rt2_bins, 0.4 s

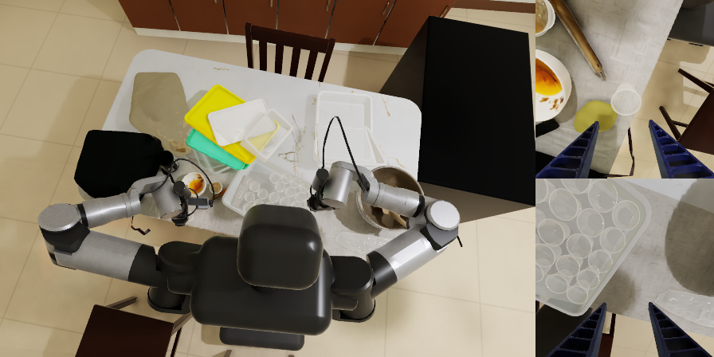R 249 -199 154, 0 0 -100, 18 -98 0, 48. L 206 325 95, 0 1 -100, -98 -18 -1, 58. Camera 28 -2 1201, 30 1 -95, 8 -100 1

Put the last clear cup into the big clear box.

0 128 128 128 128 128 128 136 128 128 122 127 128 130 113
